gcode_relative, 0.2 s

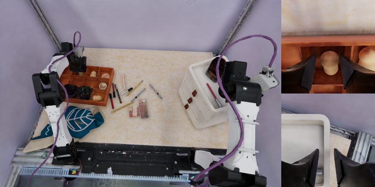R 214 -443 309, 25 -78 -58, -95 -31 1, 32. L 544 377 35, 52 -5 -85, -9 -100 1, 49. Camera -107 -40 894, 50 1 -87, 4 -100 1

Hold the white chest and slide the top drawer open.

T1 G91 G1 X0.0 Y0.0 Z0.0 A0.0 B0.0 C0.0 S31.9
T2 G91 G1 X-5.4 Y-2.6 Z21.6 A-0.3 B1.0 C-0.4 S49.0
